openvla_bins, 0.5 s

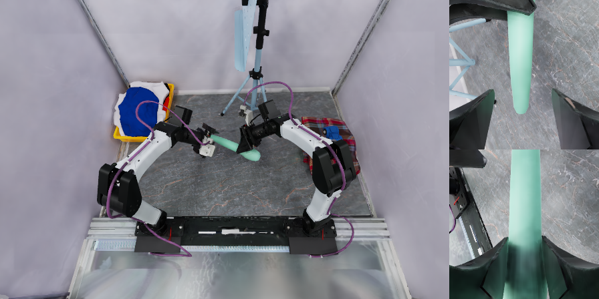R 65 -5 933, -80 31 52, 43 -31 85, 39. L -43 -35 914, 83 21 52, -34 93 17, 68. Camera 957, -4 -49 -87

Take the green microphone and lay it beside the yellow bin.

128 128 126 129 126 128 0 152 131 142 133 125 128 206
